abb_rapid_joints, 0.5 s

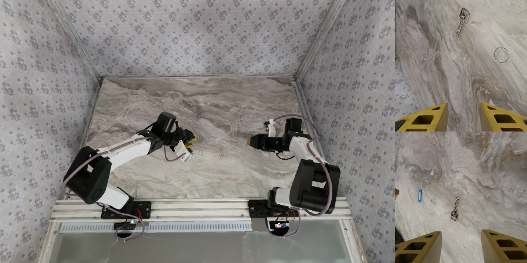R joints -14 75 38 -36 -53 -9, 259 -231 97, 36 73 -58, 21 -67 -71, 33. L joints -36 85 46 -9 26 107, 267 33 103, 25 -70 -67, -37 57 -73, 25. Camera -177 0 947, 51 0 -86, -1 -100 -1
T_ROB_R: MoveAbsJ [-14.5,75.3,37.9,-36.2,-53.5,-8.6], vmax, fine, tool0;
T_ROB_R: g_MoveTo 32.6;
T_ROB_L: MoveAbsJ [-36.0,84.7,46.2,-9.5,26.3,107.0], vmax, fine, tool0;
T_ROB_L: g_MoveTo 24.6;

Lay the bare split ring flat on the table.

T_ROB_R: g_MoveTo 33.6;
T_ROB_L: MoveAbsJ [-21.3,68.8,35.4,-14.9,35.7,100.6], vmax, fine, tool0;
T_ROB_L: g_MoveTo 31.6;
